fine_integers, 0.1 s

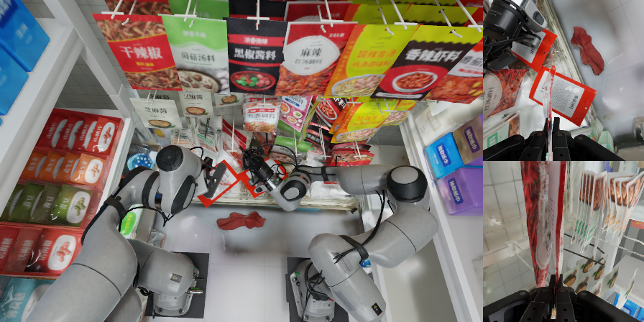R 508 33 326, 64 69 34, -74 68 -1, 4. L 327 161 411, 27 -13 -95, -87 40 -30, 6. Camera -37 23 1277, 45 1 -89, 4 -100 1
50774,3321,32638,-5109,11468,7130,357,32688,16073,41098,-15964,24908,-3821,595

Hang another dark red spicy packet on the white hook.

52050,3419,32903,-4843,11356,6779,15,32667,16065,41114,-15944,24912,-3829,0
